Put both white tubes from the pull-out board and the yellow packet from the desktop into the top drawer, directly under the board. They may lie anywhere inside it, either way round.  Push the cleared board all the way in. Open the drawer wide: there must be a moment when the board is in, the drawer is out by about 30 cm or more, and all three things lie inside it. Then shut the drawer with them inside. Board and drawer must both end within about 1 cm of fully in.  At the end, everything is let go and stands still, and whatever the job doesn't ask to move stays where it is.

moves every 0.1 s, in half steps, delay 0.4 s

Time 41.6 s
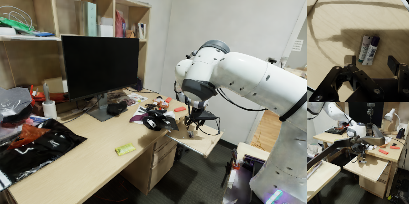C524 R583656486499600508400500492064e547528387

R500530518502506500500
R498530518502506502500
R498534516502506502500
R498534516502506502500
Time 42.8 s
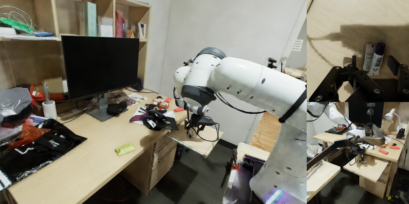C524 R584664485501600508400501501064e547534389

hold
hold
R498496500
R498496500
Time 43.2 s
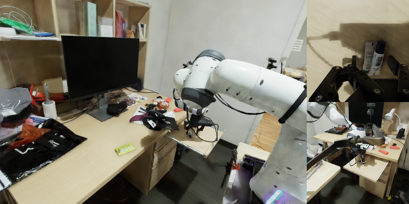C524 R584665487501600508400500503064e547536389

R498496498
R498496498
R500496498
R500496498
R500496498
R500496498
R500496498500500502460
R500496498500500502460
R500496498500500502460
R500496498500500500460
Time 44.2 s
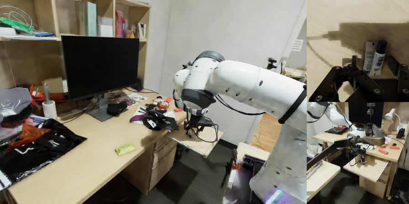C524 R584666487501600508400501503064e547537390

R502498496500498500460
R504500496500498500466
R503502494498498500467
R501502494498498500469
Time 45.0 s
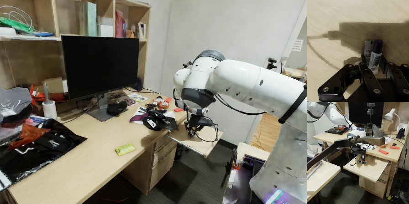C524 R584665487500600509400500504030e547536390

R500502496
R498502496
R498502496
R498502496
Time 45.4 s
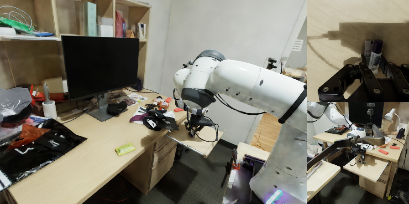C524 R584665487500600509400500503030e547536390

R498502496
R498502496
R498502496
R498502496
R498502498
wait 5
R500492500
R500482500
R500474500
R500464502
R503466506
R503468508
R505472510504502498475
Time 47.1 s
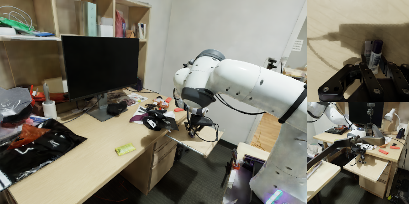C524 R584665486500600508400500502030e547536390

R505476510506502497482
R505478510506502497483
R505478510506502497483
R503480510
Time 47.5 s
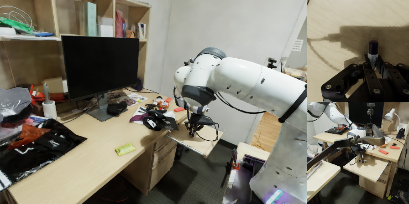C524 R583664486499600506400499502017e547534390

R501484506
R500492504
hold
hold
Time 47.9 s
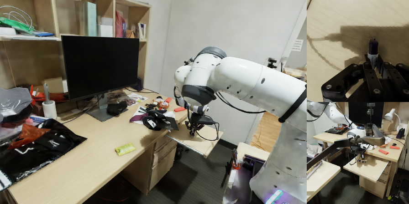C524 R584662486500600507400499503017e547533389

R502504504
R500502504
R500504504
R500504504
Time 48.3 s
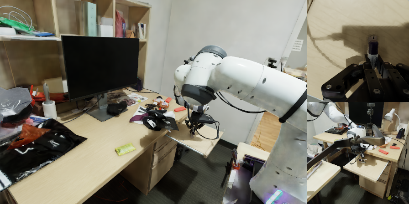C524 R584660486500600508400500503017e547532388

R500504502
R500504502
R500504500
R500504500
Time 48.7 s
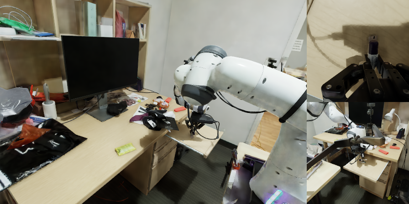C524 R584660486500600508400500503017e547532388

R502476498
R504448496
R501408492
R497374486
R477352474
R458346460492500505490
R425374437490486505490
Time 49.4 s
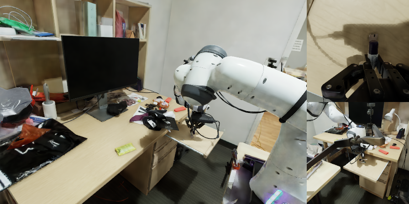C524 R585658487501599510400501504017e546531387

R400404419490472505490
R380442405490464505490
R374468400490458503490
R376482404492456501490
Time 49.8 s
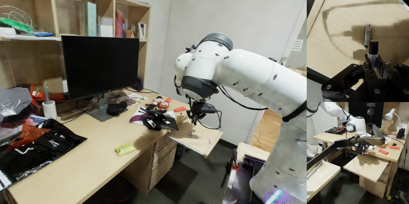C524 R582639488503599513400503502017e544522380

R381484409494456499490
R383484417494456499490e505456433
R384482421496454498490e510454439
R380482423496454500490
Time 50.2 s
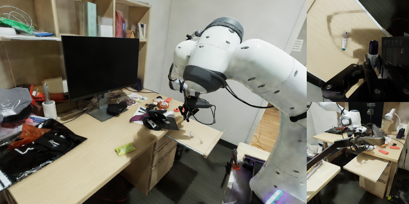C524 R563631477499599511401500487017e542512367

R378484422496454502490
R376484424496454502490
R374484426496454500490
R372484428496454500490
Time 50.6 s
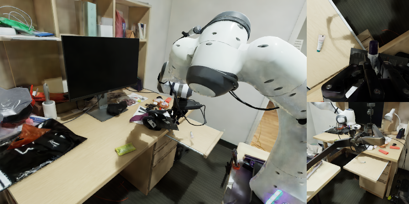C524 R546630467499600510405502469017e541510356

R371486430498454500490
R371490432498454500490
R371492432498452500490
R386510443498456498490
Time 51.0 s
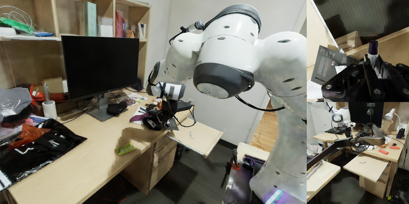C524 R525629453496600508415501447017e541507345

R401526451498460498490
R433544472498472498490
R461560490500482496490
R484566506500490496490
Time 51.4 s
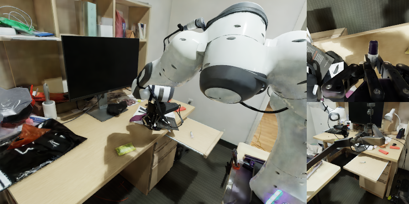C524 R505629442493600507428500431017e542507339

R494568517500492496490
R496558520
R494546521
R492536517
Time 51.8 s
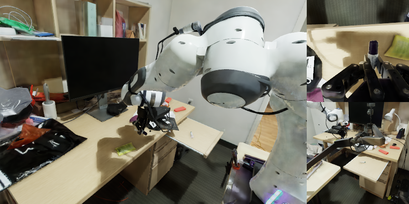C524 R495634434492600505437499422017e541509338

R491532515
R491524513
R491518513
R493512513
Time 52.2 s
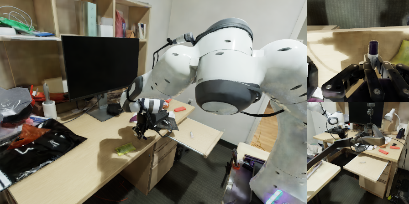C524 R495642435494600505438500422017e539514340

R493508513
R493506511
R493506511
R495506511
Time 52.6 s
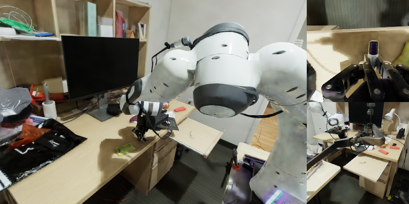C524 R495644435494600505438500422017e538516340

R497506508
R498504502
hold
R499500494
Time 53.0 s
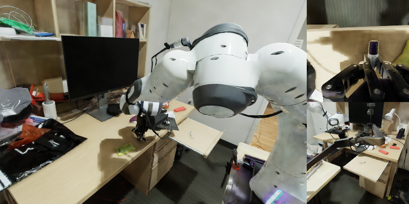C524 R494645436494600505438500421017e538516341

R499500494
R502498496
R502498496
R502498496
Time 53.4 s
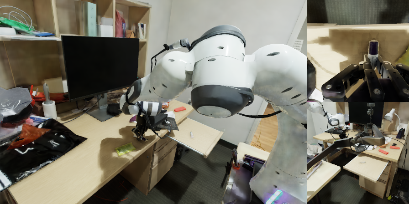C524 R494645437494600505439500420017e538517342

R502498496
R502498496
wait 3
R502498500502502500523
R502498500502502500523
R502498500502502500523
R504498502502502500515
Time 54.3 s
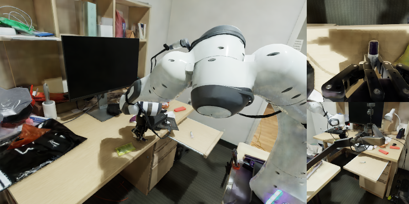C524 R494646437494600505440500420017e538517342

R504498502502502500506
R506498501
R504500502
hold
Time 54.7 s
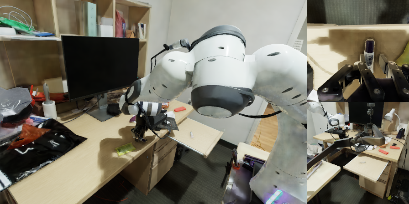C524 R493646436493600505440500420037e538517342

hold
hold
hold
hold
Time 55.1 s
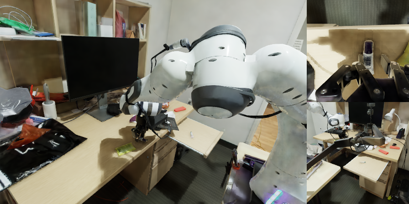C524 R494645436493600505439500421040e538517341

R504466498
R509434493
R521406492
R533390485
R573406503492514501500
R611428523488528501500
R643462546488538501500
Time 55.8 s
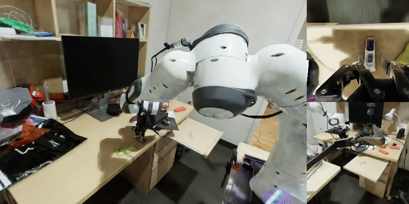C524 R494642438493599508439502421040e539516340

R657484559488542499500
R655500565488544501500
R645504568488546503500
R640504571491546507500
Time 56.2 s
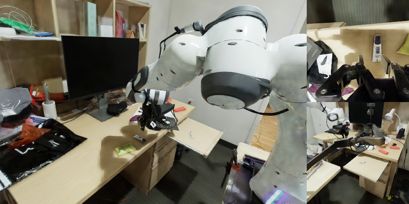C524 R504629442494599511432504426040e541508337

R636504573491546507500
R634504575491546507500
R632506577493544507500
R633506581493544507500
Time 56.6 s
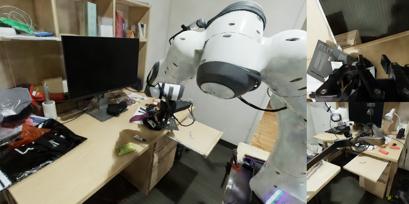C524 R526628453498599511419505441040e542506343

R635510585494544505500e517514607
R635518587494546505500
R631528590494548505500
R609558584494540505500
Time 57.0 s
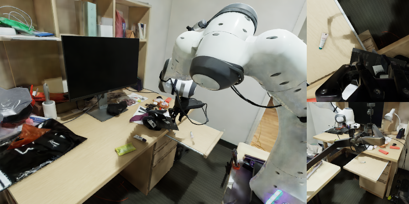C524 R551628467499599511406503465040e543506357

R590586576494530505500
R554618557494518503500
R530640543494508501500
R507630529
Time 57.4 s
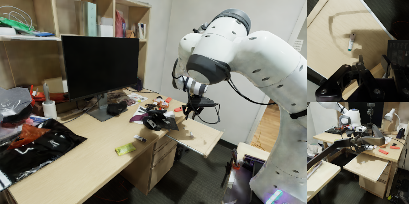C524 R574629479501599511401502489040e545508371

R498612522
R494572521
R492540519
R492518519
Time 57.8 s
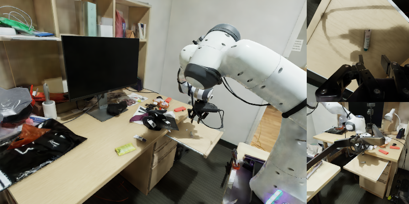C524 R584642486500600509400500501040e547517384

R492510517
R493508515
R495508515
R497508512
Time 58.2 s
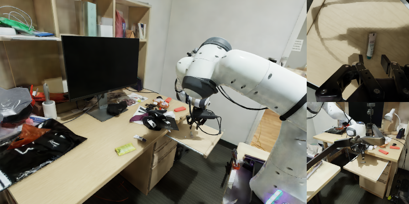C524 R585652486502600508400502500040e547526387

R499508508
R498506502
hold
hold
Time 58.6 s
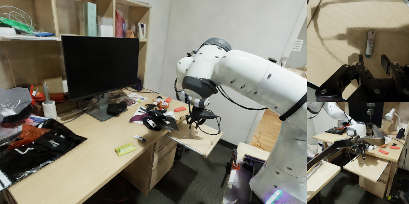C524 R584653487501600509400501500040e547526388

R500498496
R500498496
R502498496
R502498496
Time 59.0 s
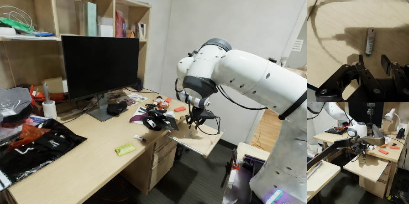C524 R584654489500600509400500501040e548526389

R502498496
R502498496
R502498496
R502498496
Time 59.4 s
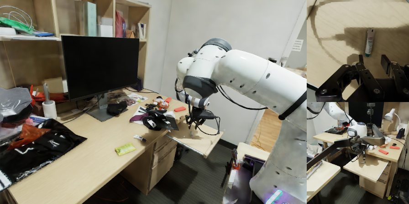C524 R584654489500600509400500500040e548526389

R501516492
R503530488
R504540483
R505544489
R508542497
R507538505
R505528512
R502524516
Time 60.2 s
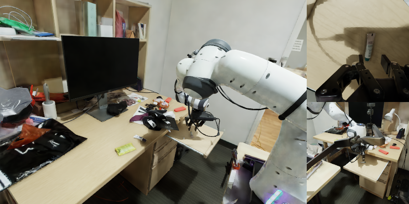C524 R583657486501600508400501499040e548527389

R500524518
R500528518
R500530518
R502528518
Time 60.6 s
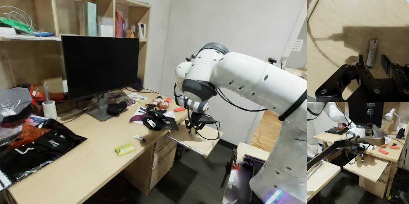C524 R584661484502600507400502499040e547530389

R502522516
R502516516
R500512516
R500512516
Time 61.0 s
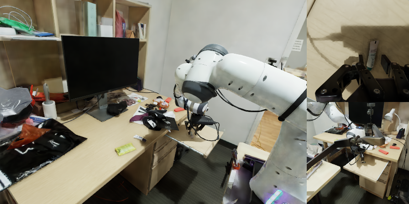C524 R584663485501600507400501499040e548531390

R499512514
R501510512
R503508508
R501504506
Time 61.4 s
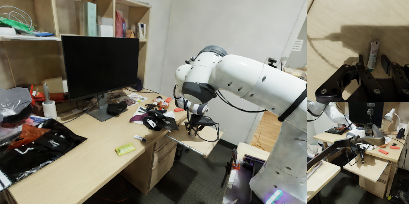C524 R584664485501600508400502499040e548532390

hold
hold
hold
hold
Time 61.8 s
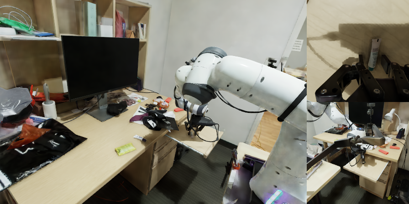C524 R585665487501600508400501500040e548533391

R500498496
R500498496
R500498496
R500498496
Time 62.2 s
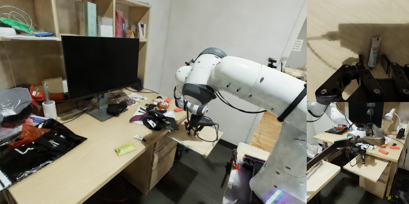C524 R584665487500600509400500499040e549534392

R500498496
R500498496
R500498496500500500460
R500498496500500500460
R500498496500500500462
R502498496500500500472
R504500496500500500481
R504500496500500500487
R504500496500500500487
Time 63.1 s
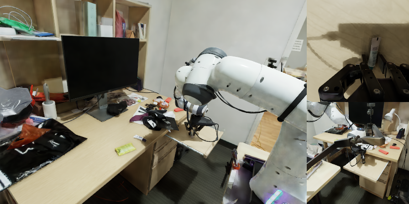C524 R584665487500600509400500499023e549534392

R504500496500500500488
R504500498
R502500498
hold
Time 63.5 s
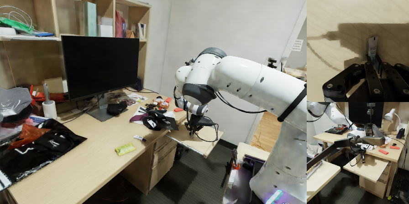C524 R584665487500600509400500499012e549534391

hold
hold
hold
hold
